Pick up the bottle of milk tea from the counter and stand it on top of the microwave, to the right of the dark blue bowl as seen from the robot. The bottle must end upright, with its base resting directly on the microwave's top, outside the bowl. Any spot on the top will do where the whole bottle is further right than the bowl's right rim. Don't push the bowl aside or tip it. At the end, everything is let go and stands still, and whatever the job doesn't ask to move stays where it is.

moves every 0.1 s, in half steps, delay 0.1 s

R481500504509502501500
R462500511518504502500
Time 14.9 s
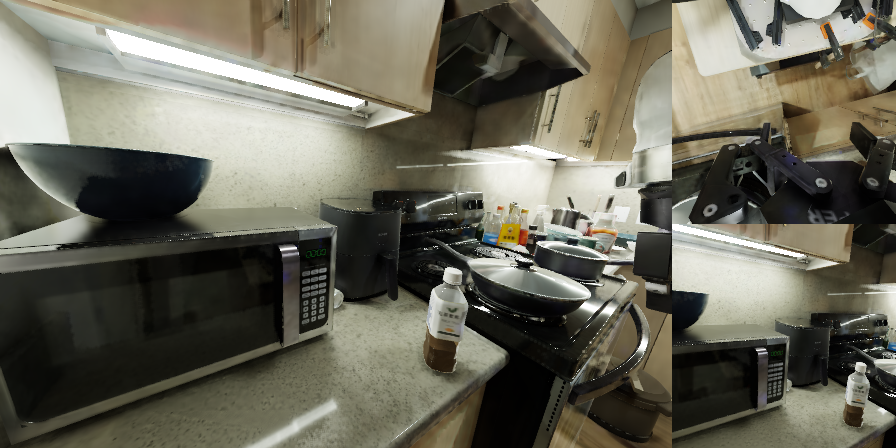C512 R618540312505598482403501475088e634441210

R432500515528506504500
R411498515539510507500
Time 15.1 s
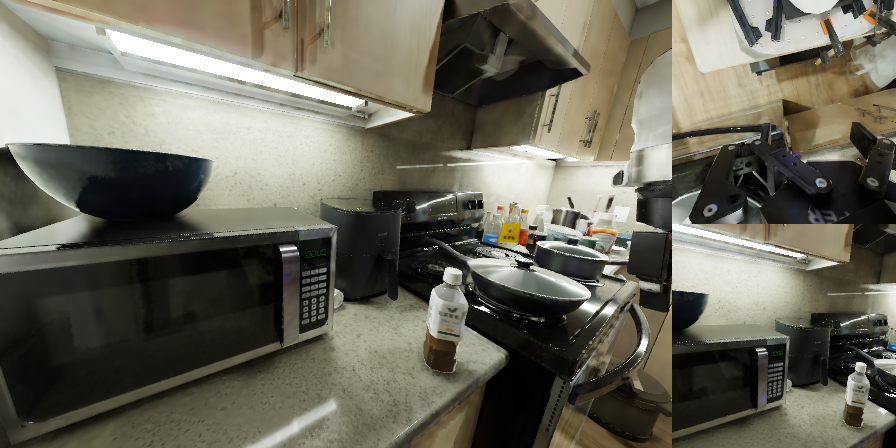C512 R616540314505599485403501475088e634442209

R423498507534508506500
R422498505536510507500
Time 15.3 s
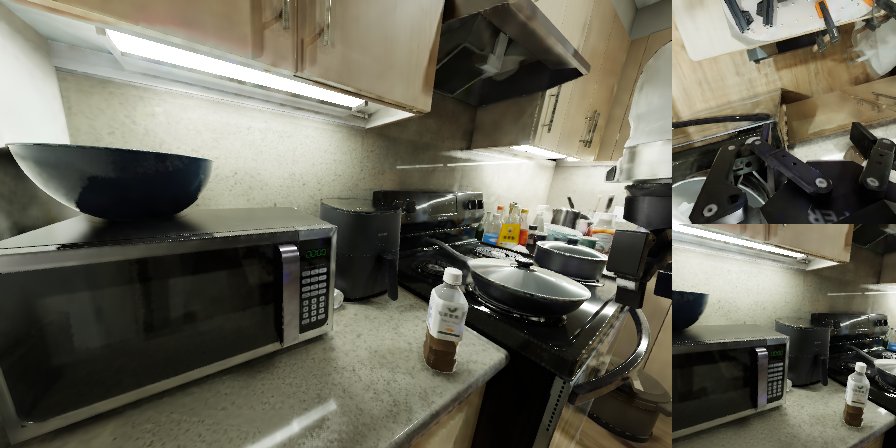C512 R610540316504600493403502477088e635443207

R418498508540512508500
R431498507533510508500
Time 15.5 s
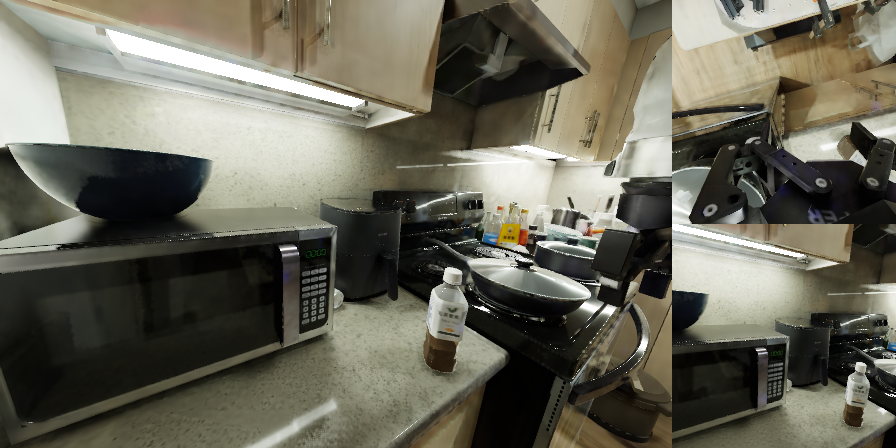C512 R605540317503600501402503478088e636445204

R425498508536510507500
R420498512539512509500
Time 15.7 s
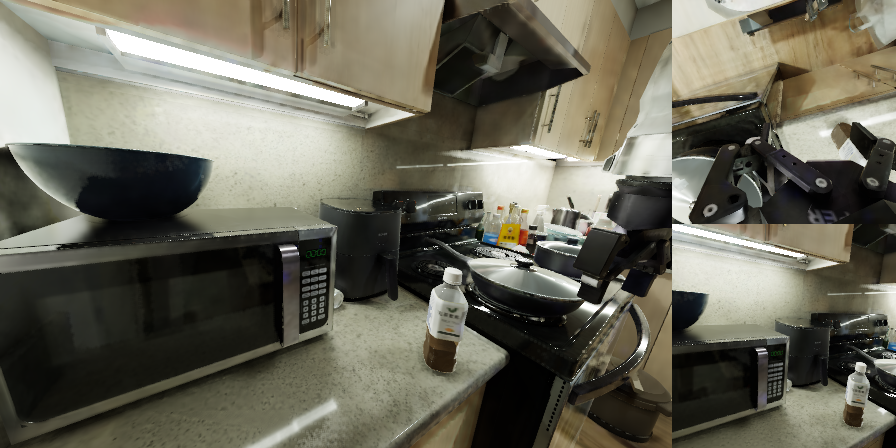C512 R598540318502599511402504481088e637447201

R432498508533510508500
R428500507535510509500
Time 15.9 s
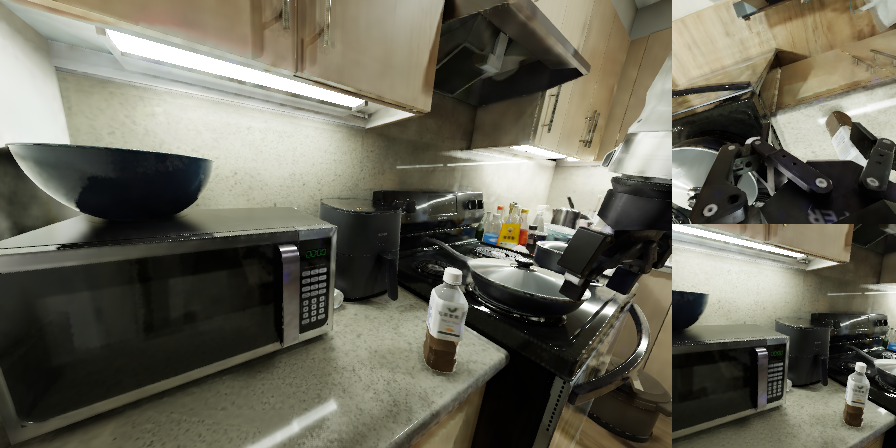C512 R592540320500598521402504483088e637448199

R421498510538510508500
R434498509532510509500
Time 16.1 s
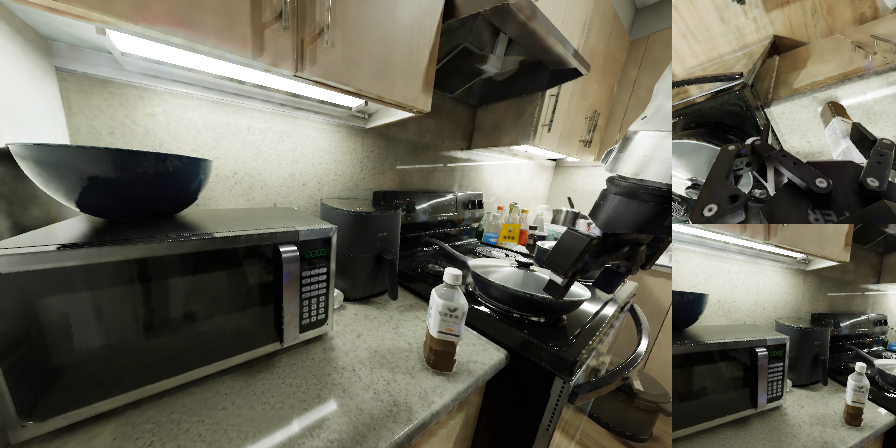C512 R587539321499596529401504485088e637449197

R430498508533510508500
R425498512537510510500
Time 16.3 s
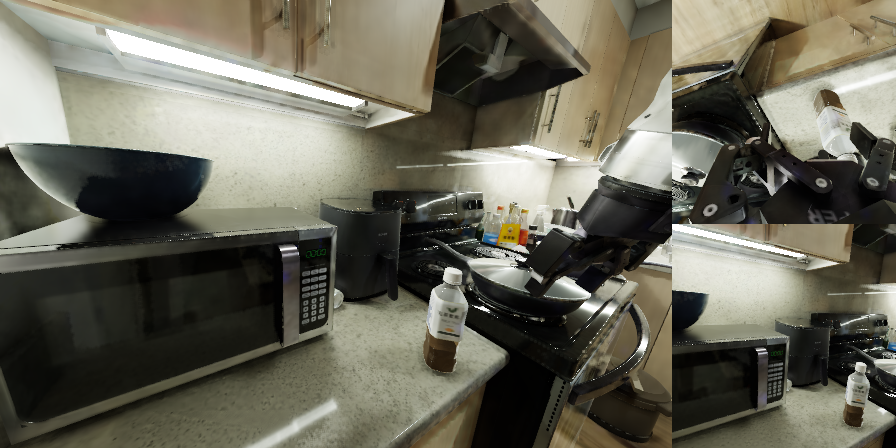C512 R582539322499594534401504486088e636449197

R437498511531510508500
R438502509529508507500
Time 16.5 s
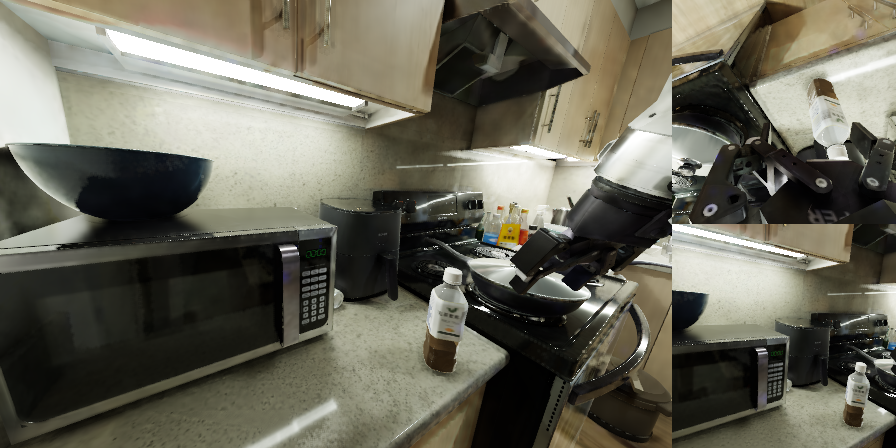C512 R577539323498590543401503488088e635449196

R446502512527508506500
R448502516526508505500
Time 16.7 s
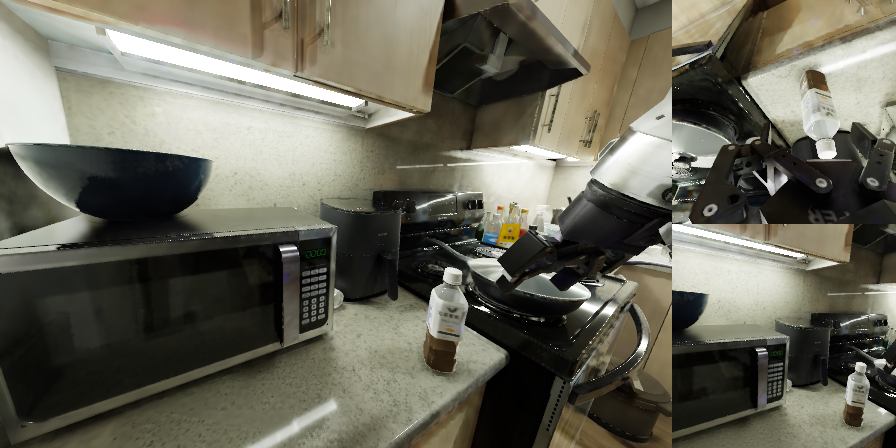C512 R571539323496586550401502490088e633450195

R458502516524508504500
R467502517519508503500
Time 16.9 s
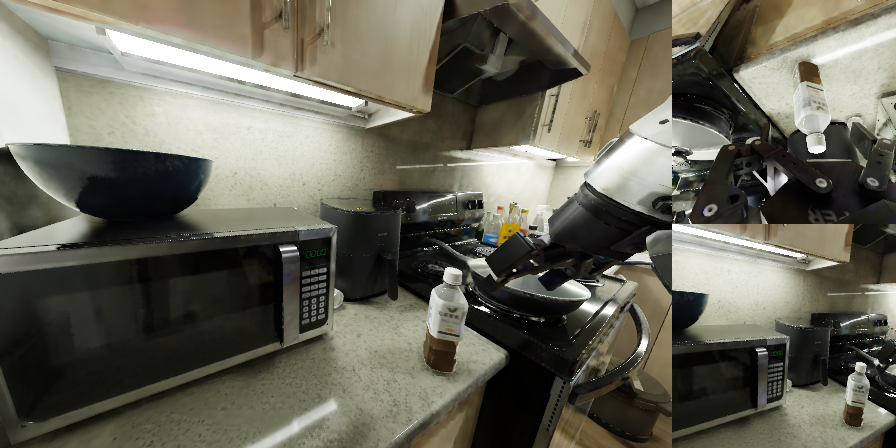C512 R567539324496583555400501491088e630450194

R474502517518508502500
R480500516513506502500
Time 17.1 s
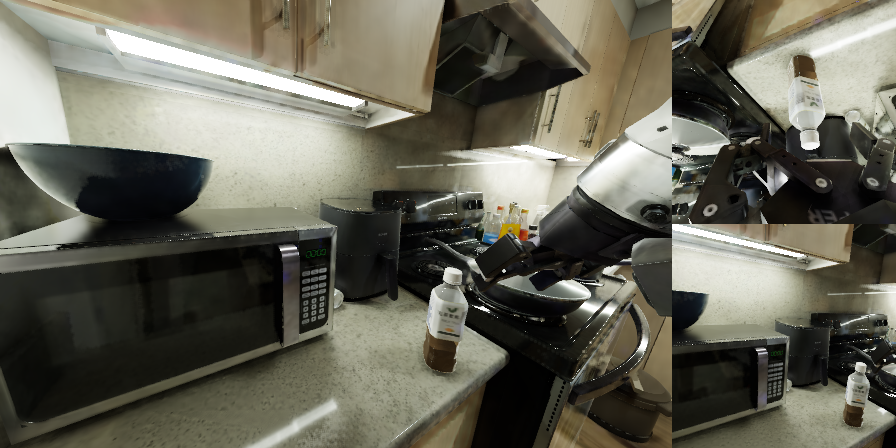C512 R565539324496582558400501493088e628450194

R481500514513504502500
R482498512512504501500
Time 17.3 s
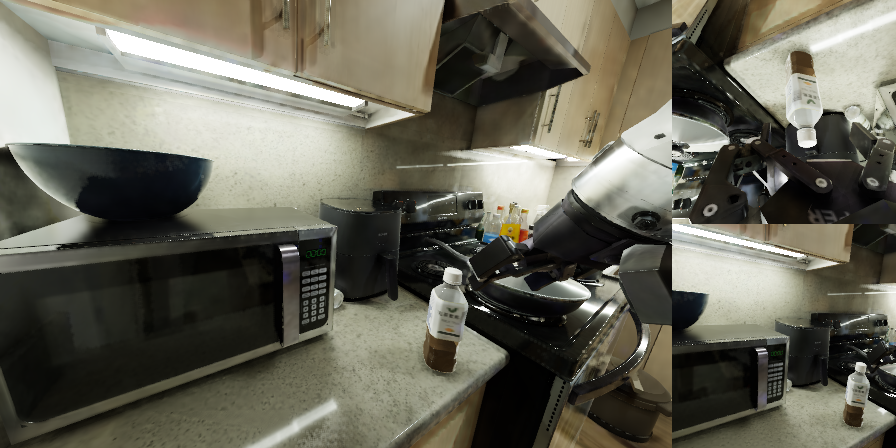C512 R563539325496580560400500494088e625450194

R481498511512504501500
R482498512512504501500
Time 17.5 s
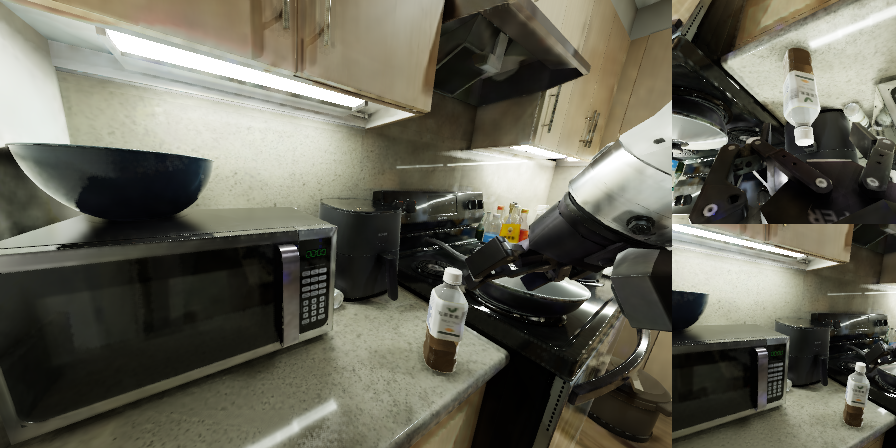C512 R562539325496578562400500494088e624450193

R485498512509504501500
R491496511506502502500
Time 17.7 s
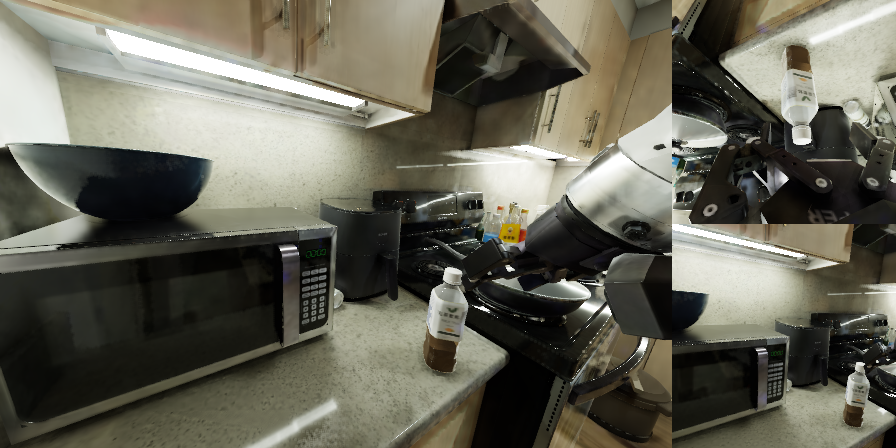C512 R561539325497577564400500495088e622450193

R493496510
R494496508
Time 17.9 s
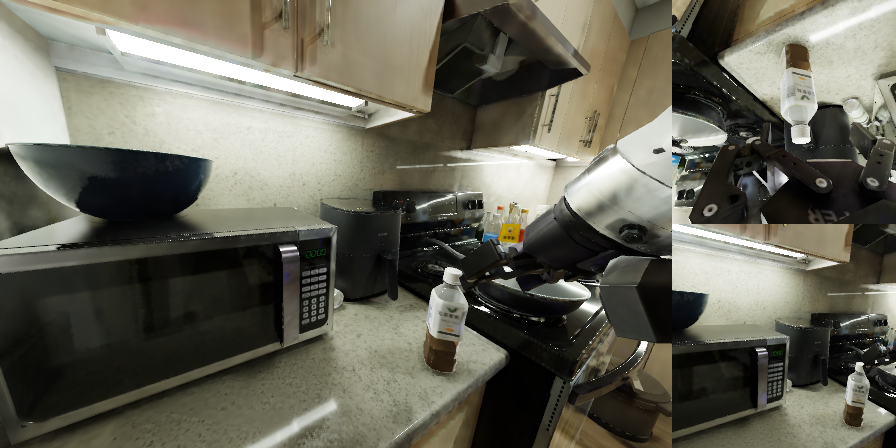C512 R560539325497576565400500495088e621450193

R496498509
R496498509
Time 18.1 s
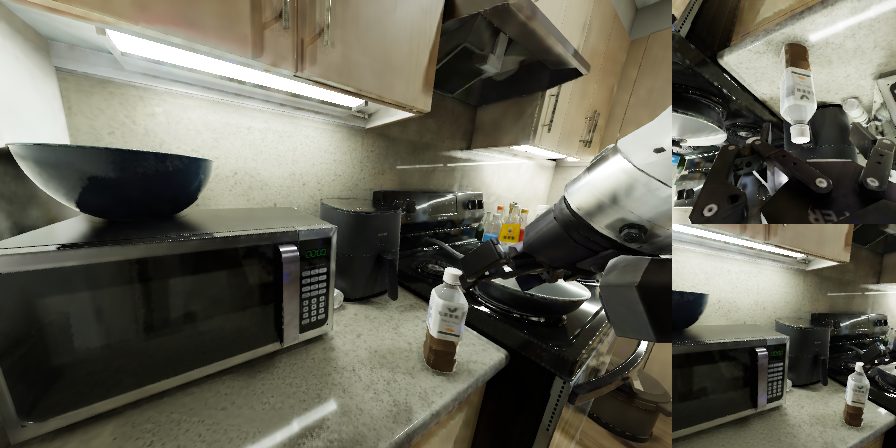C512 R560539325496576565400500495088e621450193

R497498508
R497498505
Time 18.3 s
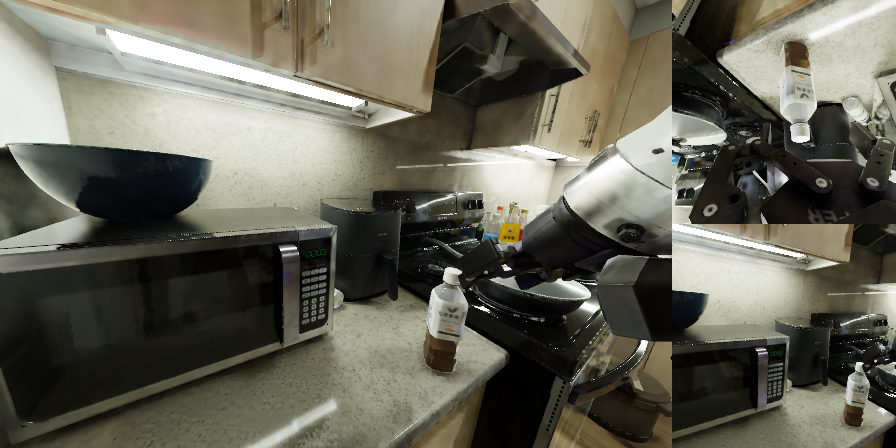C512 R560539326496576565400499495088e621450193

R496498502
hold
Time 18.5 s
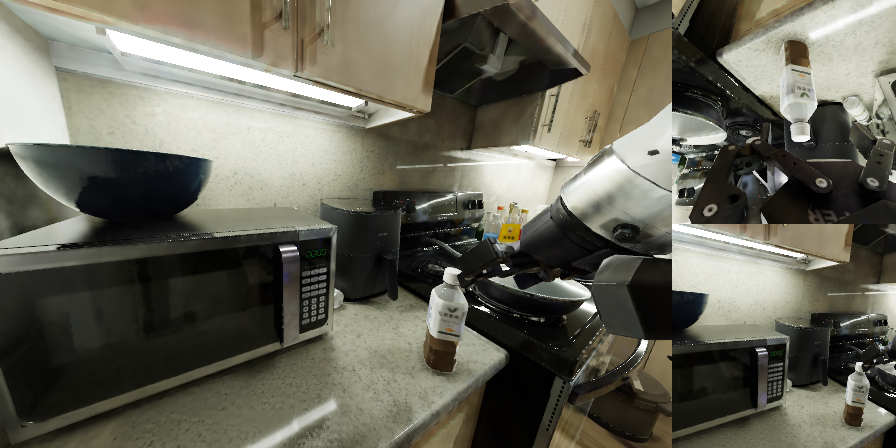C512 R560539326497576565400499496088e620450193

hold
hold
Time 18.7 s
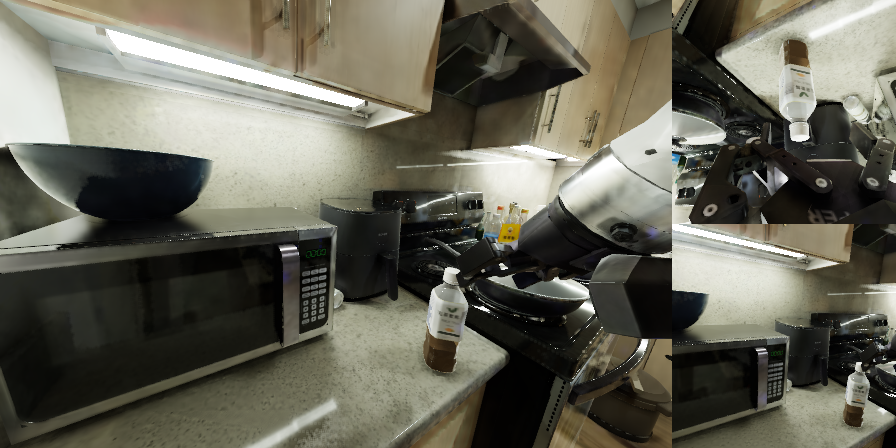C512 R560539326497576565400499496088e620450193

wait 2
R499520516501508498500
R497538534501516498500
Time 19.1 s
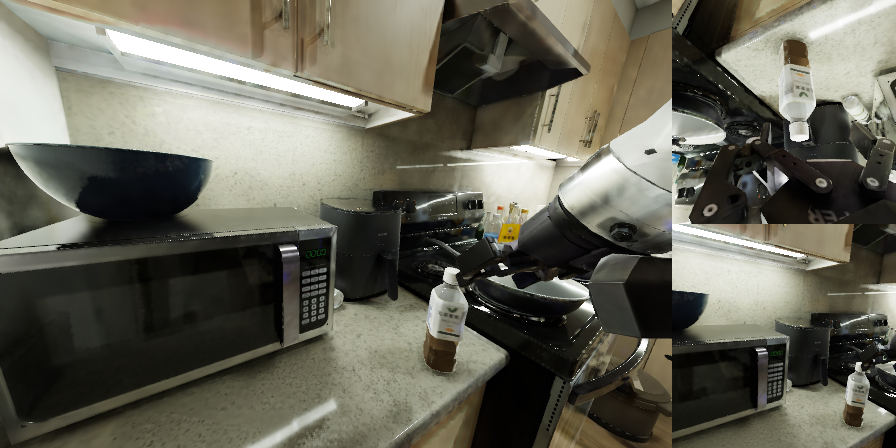C512 R560539327497575566400499496088e619450193

R494560552498524499500
R489572563497528501500
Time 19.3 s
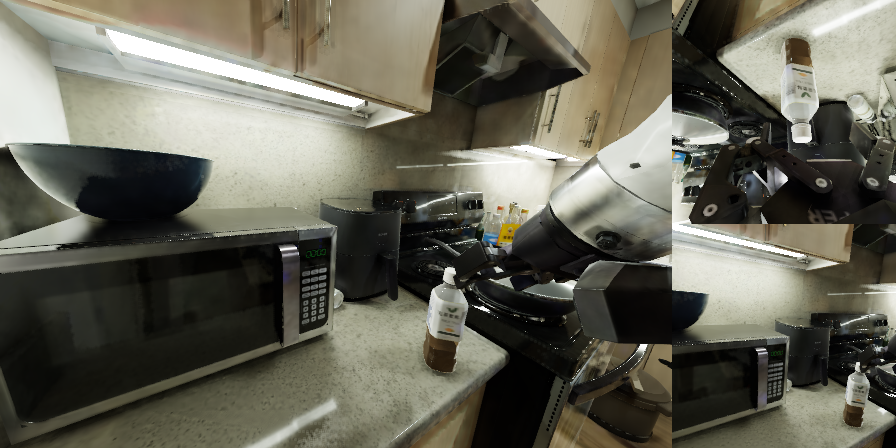C512 R560542329502574567400501502088e611449195

R487566559496524502500
R487564556496516502500
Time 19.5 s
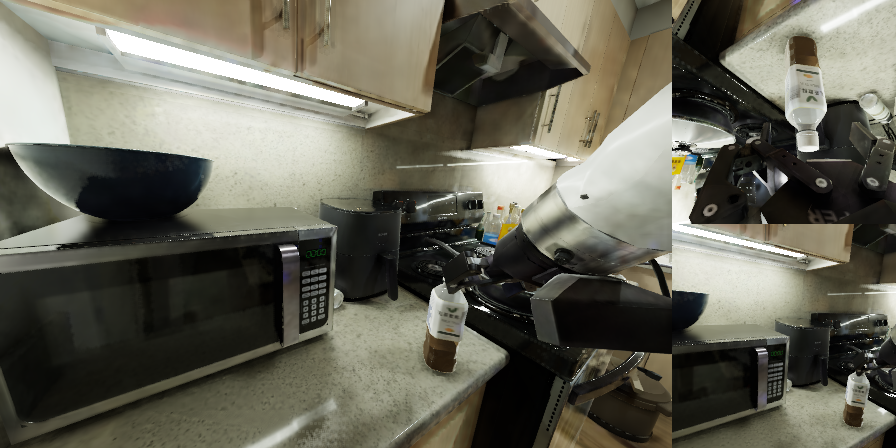C512 R560546333506574567400501507088e604449199

R490558551496510502500
R493552546498506503500
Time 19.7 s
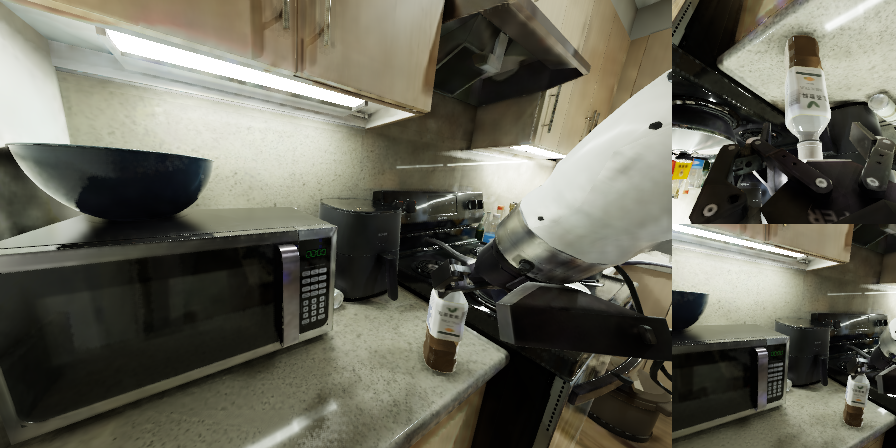C512 R560551337508575566401501511088e596448205

R495542540
R498534532
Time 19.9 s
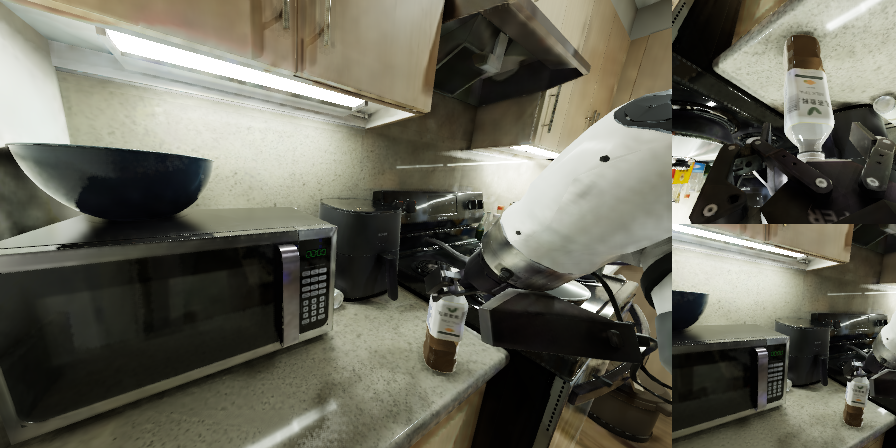C512 R559556341509575565401500513088e590448211

R498526525
R498520521
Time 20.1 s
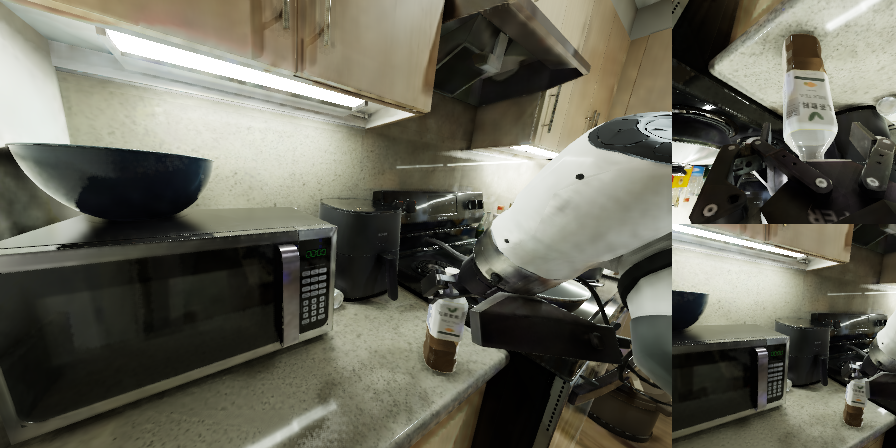C512 R559558343509575565401500513088e587448214

R501516517
R501514517
